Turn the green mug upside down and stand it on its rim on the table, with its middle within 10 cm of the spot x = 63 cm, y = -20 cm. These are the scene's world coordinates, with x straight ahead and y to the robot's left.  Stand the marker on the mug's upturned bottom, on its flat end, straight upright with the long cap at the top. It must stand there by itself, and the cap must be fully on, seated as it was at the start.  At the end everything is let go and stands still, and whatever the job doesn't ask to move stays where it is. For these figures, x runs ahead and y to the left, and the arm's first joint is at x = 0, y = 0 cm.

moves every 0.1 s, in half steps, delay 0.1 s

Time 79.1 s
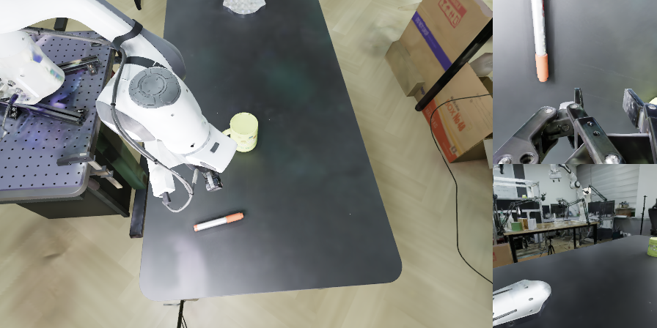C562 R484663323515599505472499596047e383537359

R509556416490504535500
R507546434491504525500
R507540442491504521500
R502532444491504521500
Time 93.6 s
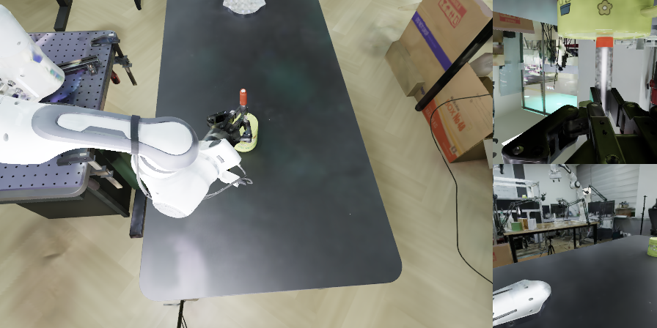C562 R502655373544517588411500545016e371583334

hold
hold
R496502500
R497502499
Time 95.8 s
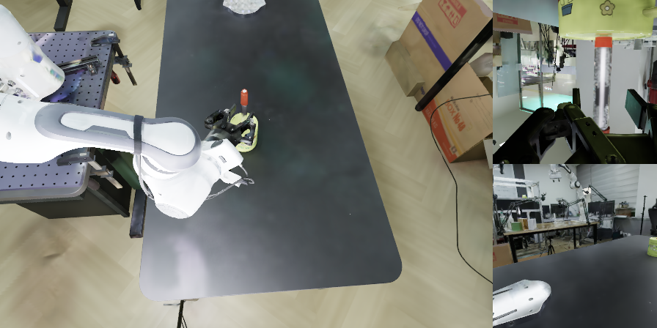C562 R502655373543517588410500544051e372583335

R493498488
R486492471498500501506
R477484458498500501506
R469464444498498501505
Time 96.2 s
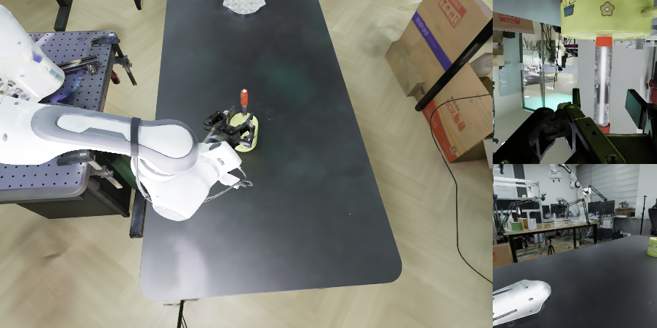C562 R501654370545517588411500546057e370583334

R463446436
R462430439496496502500
R466422446493494504500
R473434463491494505500
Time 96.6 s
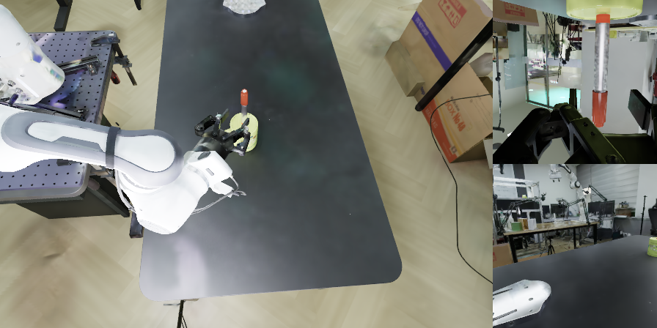C562 R498647362547514587412500547057e366581333

R478448480492492507500
R484472495492492507500
R487490505494494506500
R488500507496494505500
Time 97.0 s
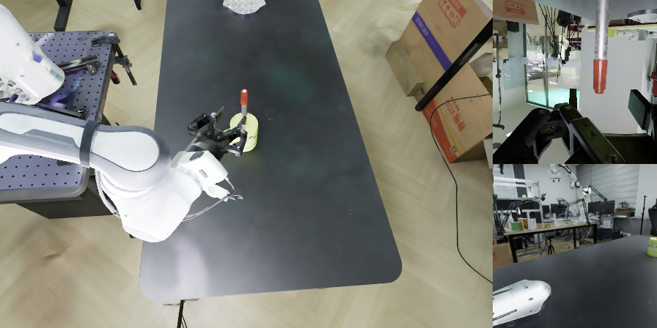C562 R496638357546515588411501546057e363576332

R489502506496496505500
R490502503496496505500
R490502503495496503500
R491502500495496503500
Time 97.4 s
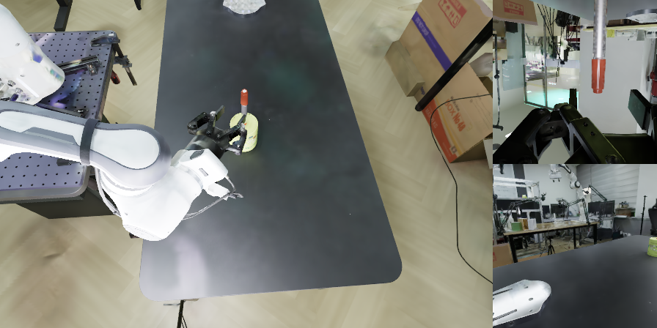C562 R496638358545515588411500546057e363575332

R491502500495496503500
R493504499
R496504502
R501504502
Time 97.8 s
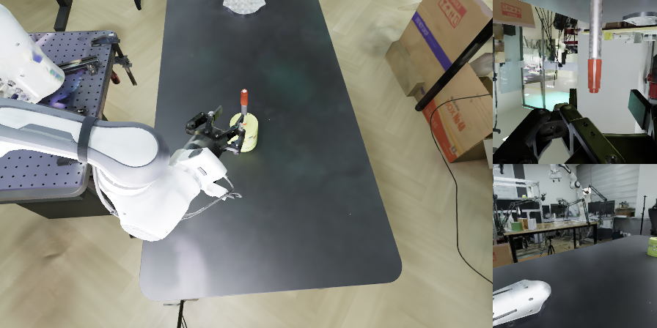C562 R494638357544518588411500545057e363574333

R504502503
R505502502
R505502502
R504502500
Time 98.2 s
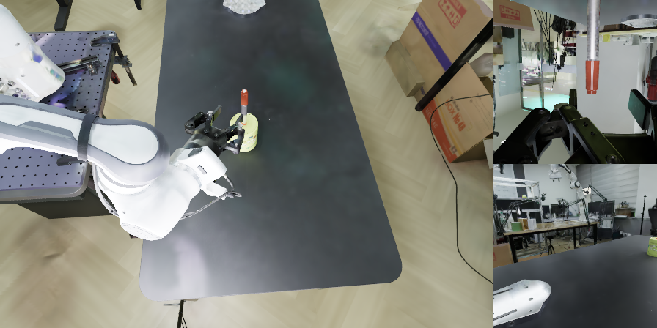C562 R494638358543518588410500544057e363573333

R505500497
R505500497
R504500495
R504498495
R504498495
R504498495
R504500495
R505500497
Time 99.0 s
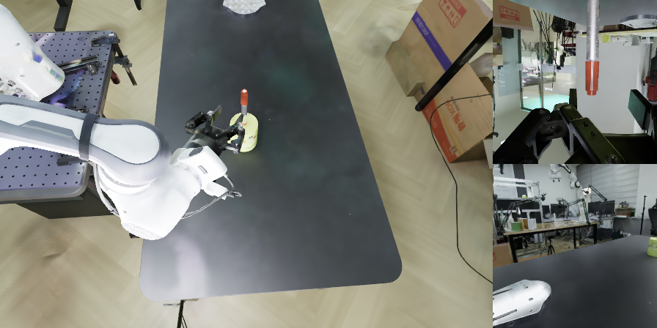C562 R494639358543519588410500544057e363573333

R504500498
hold
hold
hold
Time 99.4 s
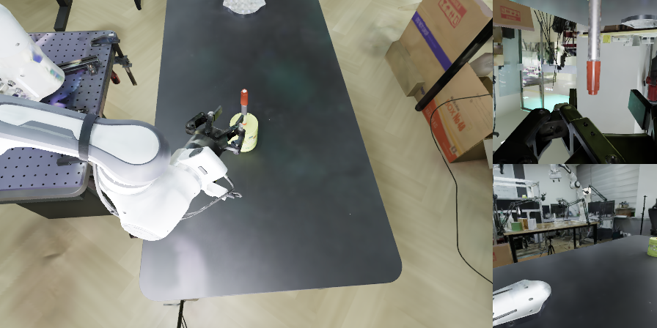C562 R494639358543519588410500544057e364573333

hold
hold
hold
hold
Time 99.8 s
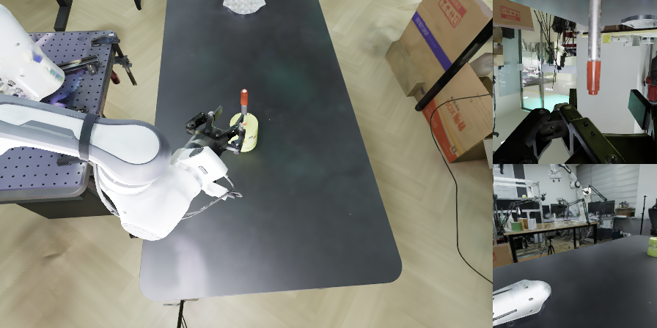C562 R494639358543519588410500544057e364573333

done
